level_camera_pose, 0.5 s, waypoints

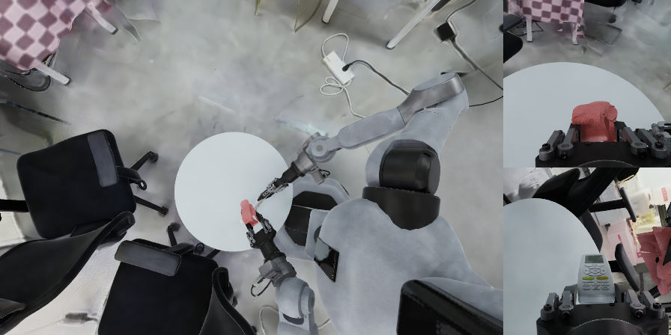R 40 929 -50, -71 35 -61, -42 -91 -3, 49. L -5 838 -99, -40 61 68, 75 -21 63, 38. Camera 1010, 0 100 8, 100 0 0
R510732237429535439458409497049 L499709225460561568575479563038

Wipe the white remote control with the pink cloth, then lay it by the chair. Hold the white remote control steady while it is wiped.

R510729237427530439529432432007 L499712225460560569562463569000
